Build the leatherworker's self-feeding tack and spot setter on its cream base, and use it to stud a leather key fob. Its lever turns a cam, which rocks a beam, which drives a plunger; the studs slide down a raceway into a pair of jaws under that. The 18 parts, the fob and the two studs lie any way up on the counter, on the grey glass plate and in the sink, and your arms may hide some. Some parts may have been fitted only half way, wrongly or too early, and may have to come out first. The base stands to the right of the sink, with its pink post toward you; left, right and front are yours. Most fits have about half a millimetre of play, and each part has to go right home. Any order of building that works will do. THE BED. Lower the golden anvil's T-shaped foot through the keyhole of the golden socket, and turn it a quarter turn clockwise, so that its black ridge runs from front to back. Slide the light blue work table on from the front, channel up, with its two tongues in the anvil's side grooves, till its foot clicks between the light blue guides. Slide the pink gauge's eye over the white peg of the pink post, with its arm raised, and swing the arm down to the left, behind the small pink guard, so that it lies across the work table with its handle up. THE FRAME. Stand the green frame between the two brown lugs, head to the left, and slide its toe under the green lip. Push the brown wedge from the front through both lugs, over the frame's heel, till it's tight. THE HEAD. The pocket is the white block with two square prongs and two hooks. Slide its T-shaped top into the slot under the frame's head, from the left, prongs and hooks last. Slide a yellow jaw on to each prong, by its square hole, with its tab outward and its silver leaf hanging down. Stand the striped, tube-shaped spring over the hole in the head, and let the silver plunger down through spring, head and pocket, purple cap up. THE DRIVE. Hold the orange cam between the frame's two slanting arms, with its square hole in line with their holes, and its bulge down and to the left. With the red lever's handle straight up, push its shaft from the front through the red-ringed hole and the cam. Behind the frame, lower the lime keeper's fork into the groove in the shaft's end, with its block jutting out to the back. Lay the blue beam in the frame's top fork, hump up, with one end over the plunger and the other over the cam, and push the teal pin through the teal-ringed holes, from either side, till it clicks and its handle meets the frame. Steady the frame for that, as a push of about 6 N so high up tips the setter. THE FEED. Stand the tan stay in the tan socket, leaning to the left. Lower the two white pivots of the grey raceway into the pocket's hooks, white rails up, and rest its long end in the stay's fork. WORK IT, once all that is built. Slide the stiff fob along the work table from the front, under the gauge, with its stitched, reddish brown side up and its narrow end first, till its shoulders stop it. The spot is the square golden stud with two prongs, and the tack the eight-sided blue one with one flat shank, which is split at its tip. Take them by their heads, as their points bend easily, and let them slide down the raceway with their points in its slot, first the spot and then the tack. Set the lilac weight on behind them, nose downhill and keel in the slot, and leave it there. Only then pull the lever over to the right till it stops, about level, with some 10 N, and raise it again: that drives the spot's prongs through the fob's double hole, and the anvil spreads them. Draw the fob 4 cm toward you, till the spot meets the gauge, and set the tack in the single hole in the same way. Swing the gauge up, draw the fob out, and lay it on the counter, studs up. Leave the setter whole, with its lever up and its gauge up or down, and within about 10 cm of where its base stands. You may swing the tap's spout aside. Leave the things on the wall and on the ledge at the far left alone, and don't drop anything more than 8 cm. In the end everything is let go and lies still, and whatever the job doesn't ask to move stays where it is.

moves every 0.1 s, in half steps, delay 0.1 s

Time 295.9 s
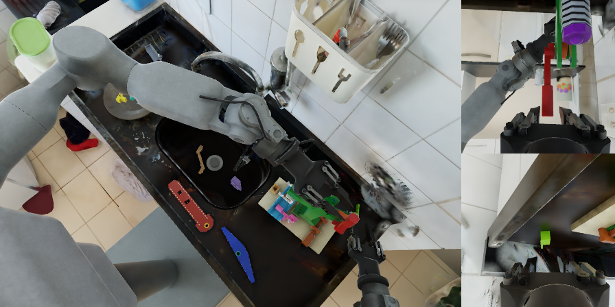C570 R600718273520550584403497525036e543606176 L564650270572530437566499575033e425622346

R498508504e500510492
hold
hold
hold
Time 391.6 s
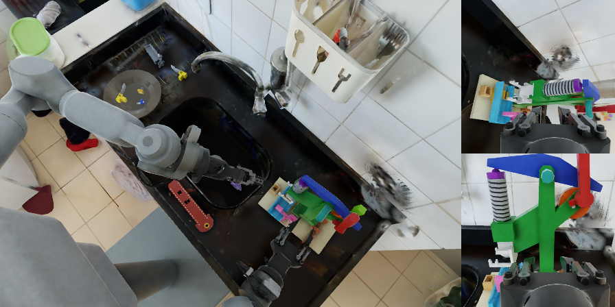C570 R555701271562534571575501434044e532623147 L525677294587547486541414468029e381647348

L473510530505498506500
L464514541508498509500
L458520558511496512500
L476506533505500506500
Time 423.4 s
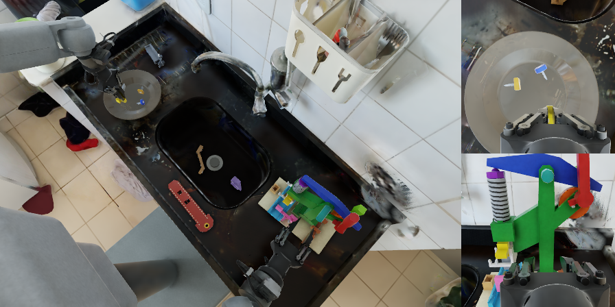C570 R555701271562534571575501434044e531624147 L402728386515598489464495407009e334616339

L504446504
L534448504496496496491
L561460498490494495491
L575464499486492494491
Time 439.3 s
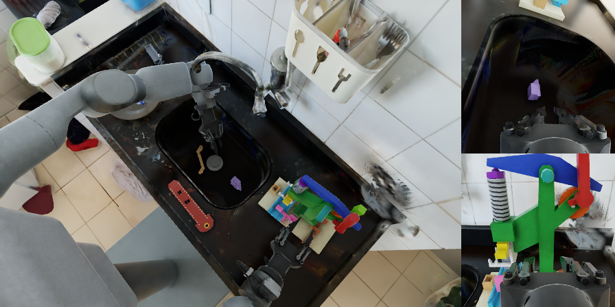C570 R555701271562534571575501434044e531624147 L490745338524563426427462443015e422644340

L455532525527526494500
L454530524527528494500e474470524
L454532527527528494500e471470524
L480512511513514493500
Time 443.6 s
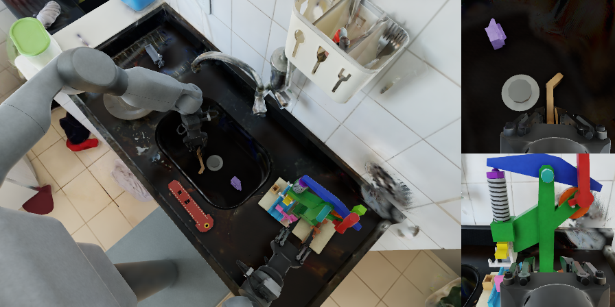C570 R555701271562534571575501434044e531624147 L471770341508589456405494470014e414633348

L500500500500500500490
L499500499501500501490
L499500499501500501490
hold
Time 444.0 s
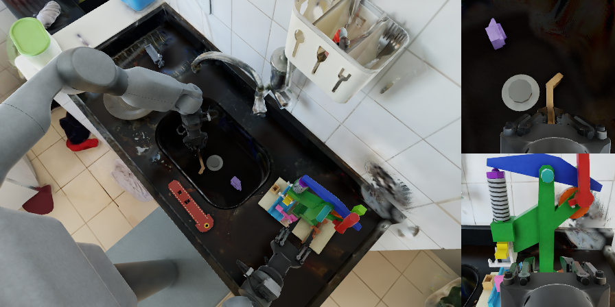C570 R555701271562534571575501434044e531624146 L471770341508589456405494469011e414633348

hold
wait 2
R498494472493490504500 L500494500
R498488442484482509500 L500486500
R514484438486492505500 L501486501
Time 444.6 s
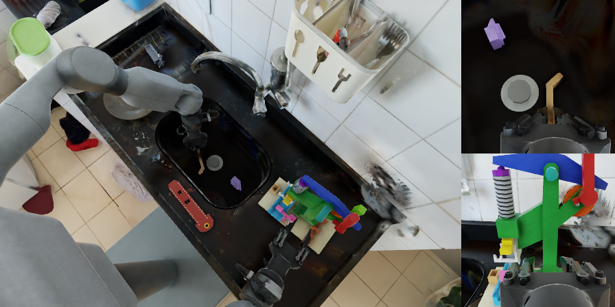C570 R553702269556539573579501439044e528621142 L470769341508589456405493470011e413632349

R518478437487492504500 L503472503
R505480435484484509500 L501456501
R518478440488492505500 L504462502
R521474440490492504500 L510464505510502490490
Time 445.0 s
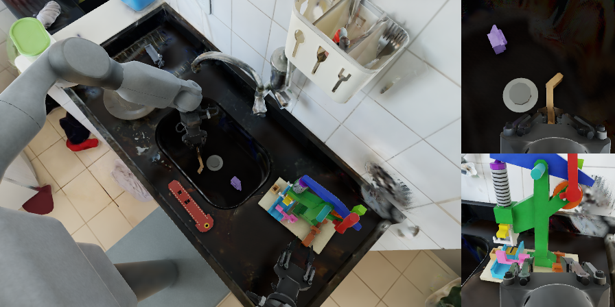C570 R553700257546550574585499448044e516610126 L470764341508590456405493469011e411627351

R505480435486484508500 L510462507522504482490
R518478443489492502500 L510464502516504485490
R519480441487492504500 L510464493515506486490
R505482435483484508500 L513460502522506482490
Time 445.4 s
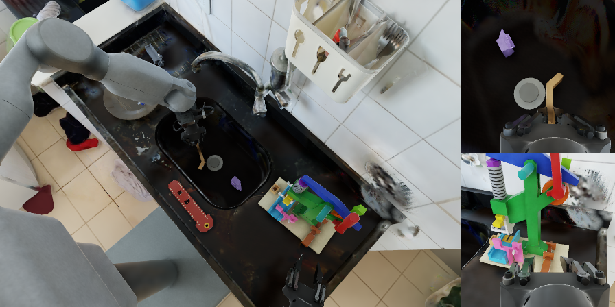C570 R553697247536559573590499456044e503604116 L472758344515593468404506472011e405619354

R518480443489490502500 L511464500516504485490e460472510
R518480443489490502500 L509464495515506486490e459478508
R504484434484484509500 L515460502522506482490
R515482445488490505500 L516464499516504485490
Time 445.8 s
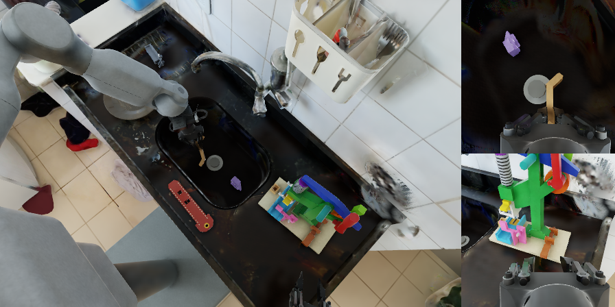C570 R552695236523568570595501467044e494601112 L474751346524595481405520477011e398612356

R517490474 L513464496516504485490
R506498495 L512456508526506481490
R501500499 L517446503528508477490
L516448499528508477490
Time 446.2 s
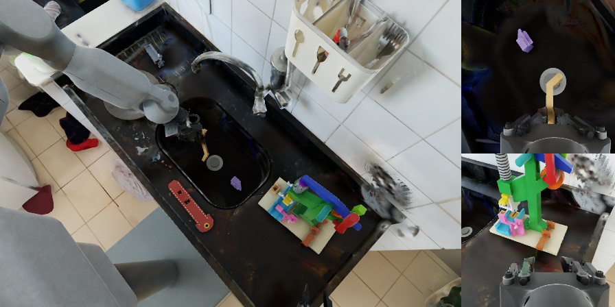C570 R554693231521570568595501470044e490600111 L477743348536593497408535485011e392607356

L513450502528506477490
L516448499526506478490e465496500
L526450490528508480490
L539448480528508477490
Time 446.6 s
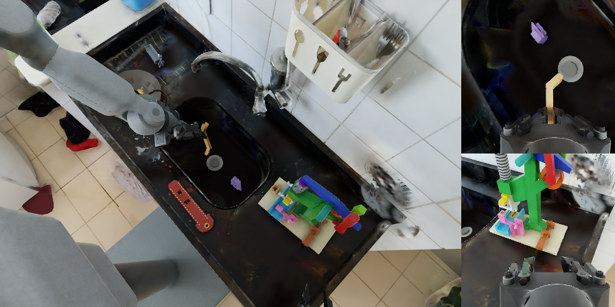C570 R554693231521570568595501470044e490600111 L480733350551585514414551499011e386605356

L548460461522506482490
L549474449516504488490
L557472444513506488490e543528499
L535482467506504492490e518522499
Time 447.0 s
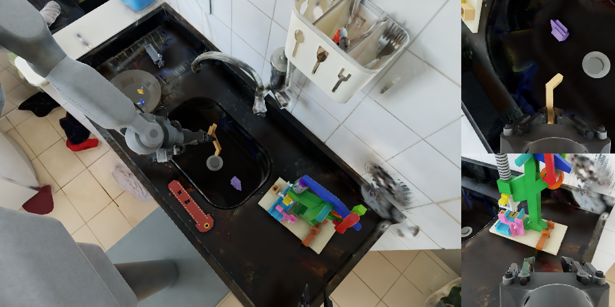C570 R554693231521571568595501470044e490600111 L490725344561575526421560511011e390608356

L535486467506502492490
L548478464513502491490
L554476450513500488490e429682470
L532484470505498490490e453622473
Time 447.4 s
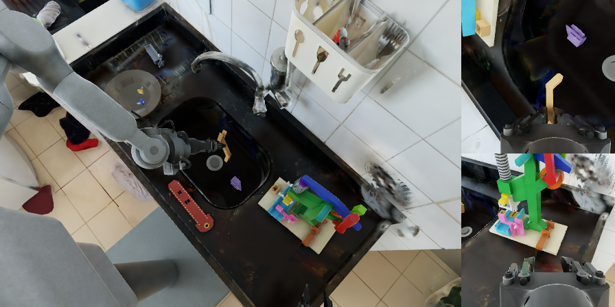C570 R554693231521571568595501470044e490600111 L498721337566569530425563521011e387623355

L532486470503498492490
L546476471512500489490
L559474448513502488490e518594461
L531490471506500495490
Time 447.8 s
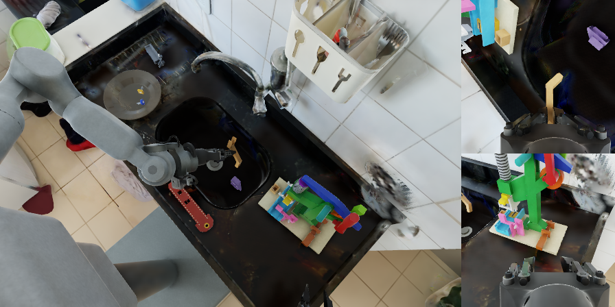C570 R554693231521571568595501470044e490600111 L507717330571562534430566526011e384643350

L532490473505500493490
L545478472512500489490e527552470
L554476453512504489490
L531490474506502495490
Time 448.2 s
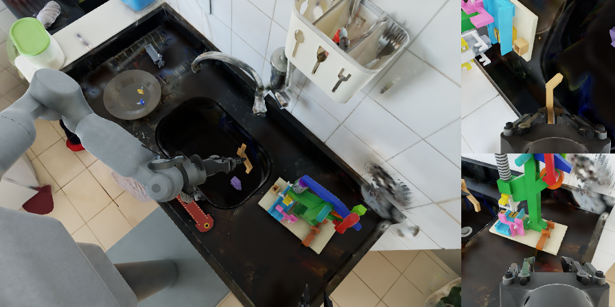C570 R554693231521571568595501470044e490600111 L515713322575555537434568532011e388655344

L535486479509500495490e517544468
L544482471513500491490e526556457
L550482457510502490490
L530492480509500495490
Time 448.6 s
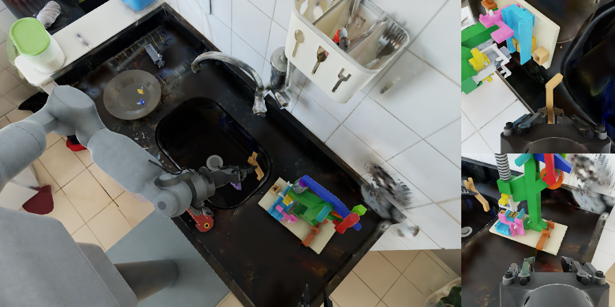C570 R554693231521571568595501470044e490600111 L523710315579547540439569538011e394664337

L528490483509500495490e508540465
L526490484507500496490e500548456
L523494481503500497490
L519492491504500496490
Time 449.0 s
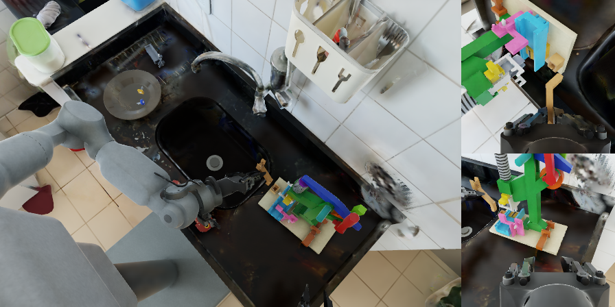C570 R554693231521571568595501470044e490600111 L529707310581542541442569543011e397671330

L517494492504500496490e496532466
L513496493e487540457
L507502496501498499490
L508496500
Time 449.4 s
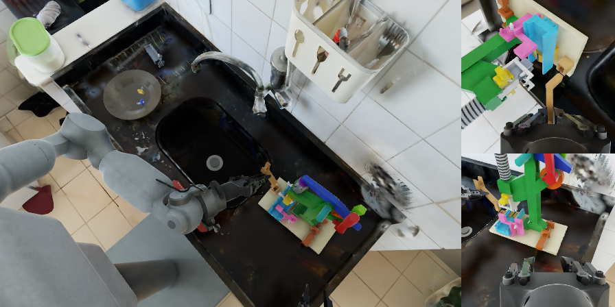C570 R554693231521571568595501470044e490600111 L532706308582539542444569546011e397676324

L509498497e490528466
L509498495501500499490e485534457
L507502496500498497490
L504502502
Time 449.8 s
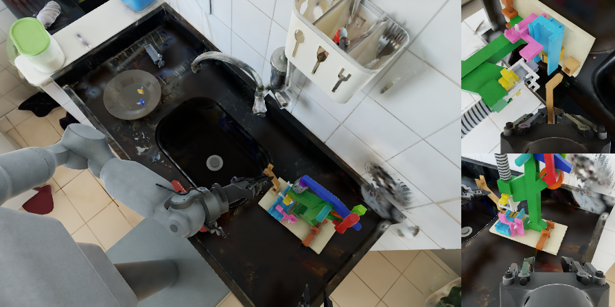C570 R554693231521571568595501470044e490600111 L534705306583537542445569547011e396680319

L501498504e496508490
L500500506e493506493
hold
hold
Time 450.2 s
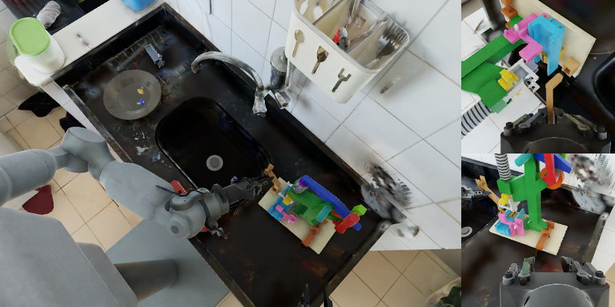C570 R554693231521571568595501470044e490600111 L534705306583536543445569547011e396682317

hold
hold
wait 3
L499508499
L499514499
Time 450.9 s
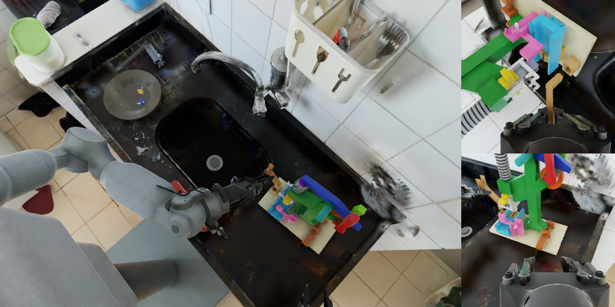C570 R554693231521571568595501470044e490600111 L534705307583536543445570547011e396682317

L496518498
L497518497e479522468
L497514497499502501490e476526462
L494512500
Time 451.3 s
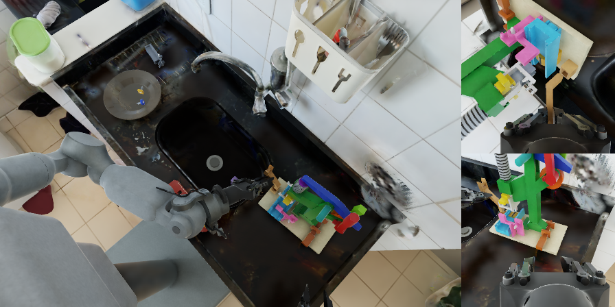C570 R554693231521571568595501470044e490600111 L534708306583536542446569547011e394684314

L498504504
L500504500
L499508501e490512477
L499508501e488516473
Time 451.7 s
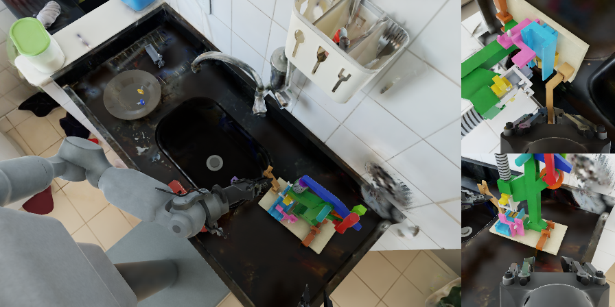C570 R554693231521571568595501470044e490600111 L534709306583537542445570547011e392686311

L497510500
L499504501
hold
hold
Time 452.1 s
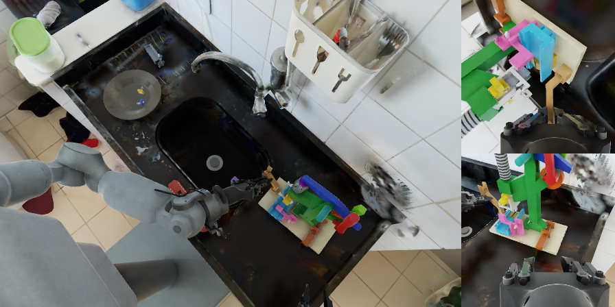C570 R554693231521571568595501470044e490600111 L534710306583537542445570546011e391688308

hold
L500508500
L500514500
L500518500
L500516500
L500512500e491510481
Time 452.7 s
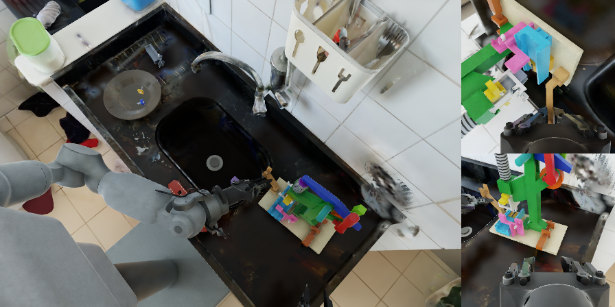C570 R554693231521571568595501470044e490600111 L534712306583537542445570546011e390688308

L500510500e491510478
L499512501
L500508500
hold
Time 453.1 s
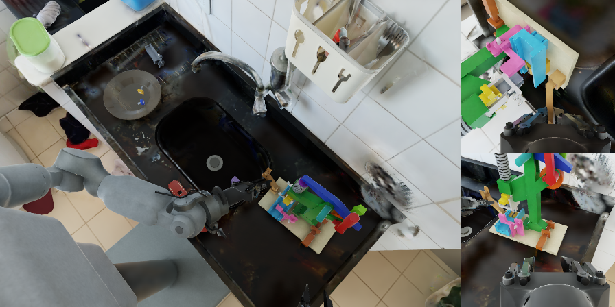C570 R554693231521571568595501470044e490600111 L534714306583537542445570546011e389689305

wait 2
L500502500500500500515
L500502500500500500515
L500502500500500500513
hold
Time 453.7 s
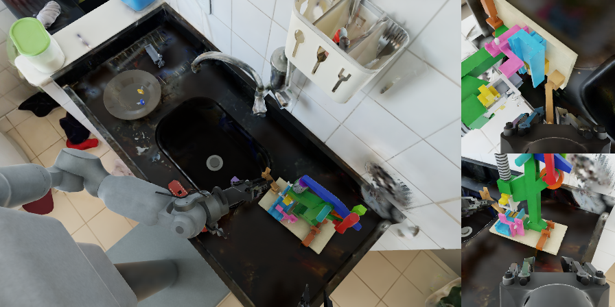C570 R554693231521571568595501470044e490600111 L534715307583537542445570546022e389689305

hold
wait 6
L487494495
L476490489
L458482479
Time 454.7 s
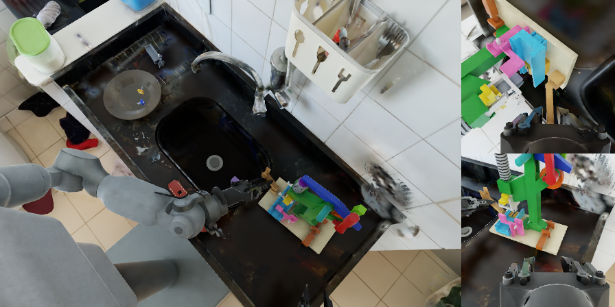C570 R554693231521571568595501470044e490600111 L532714306583537542445570546024e388689305

L446476471
L446484501e445500494
L450492538499498501500e442496502
L448498565500494503500
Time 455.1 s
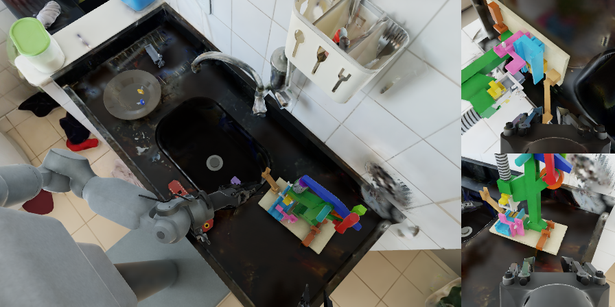C570 R554693231521571568595501470044e490600111 L523711304583537542445570546024e380689305

L472494537
L473498536498494504500
L463500548498492507500
L454498565498490507500
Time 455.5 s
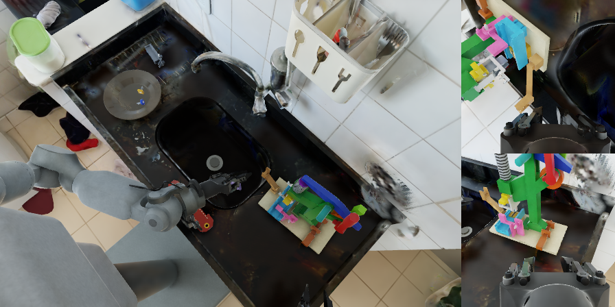C570 R554693231521571568595501470044e490600111 L515712313580540545442569543024e372687307

L472498537498494504500e475496499
L473496539497494506500e480498496
L463500548497490508500
L455496569498486510500
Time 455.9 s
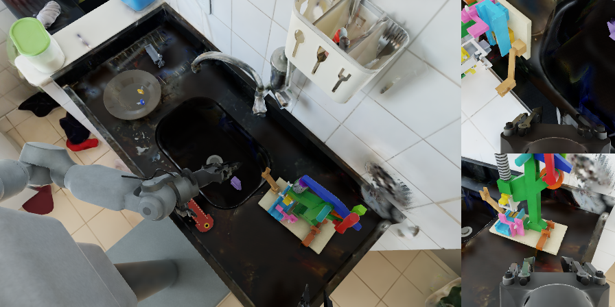C570 R554693231521571568595501470044e490600111 L508712322575545548436567538024e367685309

L475498537497492506500
L474496540498492504500
L464500550497490508500
L455498566497486511500
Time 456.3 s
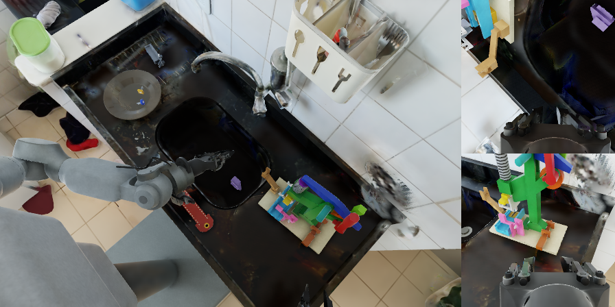C570 R554693231521571568595501470044e490600111 L502713332569550552430564532024e364683311

L474494540500492506500
L476492542500492506500
L464498552497490508500
L456492568498486510500
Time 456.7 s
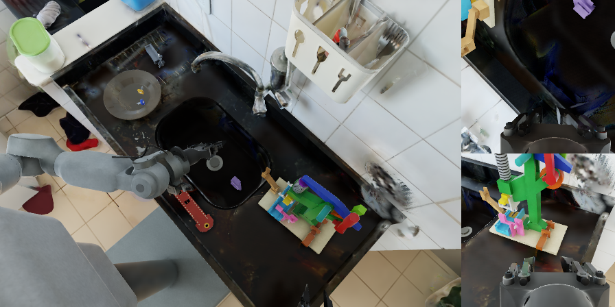C570 R554693231521571568595501470044e490600111 L494713341562555555424560525024e362681314

L476492542500492506500
L477492540498492504500
L464498552497490508500
L455494569498486510500
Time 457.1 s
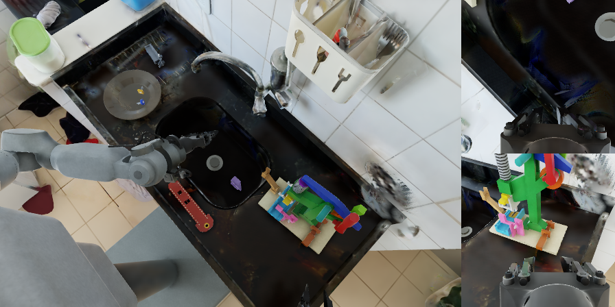C570 R554693231521571568595501470044e490600111 L488714350555560558419556518024e360679316

L476494544500492506500
L474496543500492506500
L464500552498490510500
L456496571497486511500
